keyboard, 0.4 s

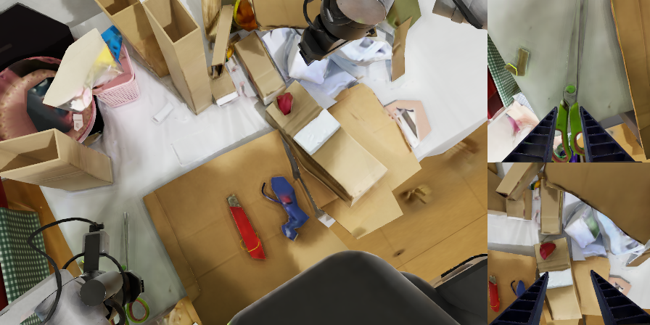R 144 774 367, -14 98 11, 83 6 56, 59. L -245 926 -57, -2 99 14, 99 -1 16, 33. Camera 989, 0 98 20, 100 0 0

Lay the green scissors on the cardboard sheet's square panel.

L> d48 f2 w25 q5 l2 x21
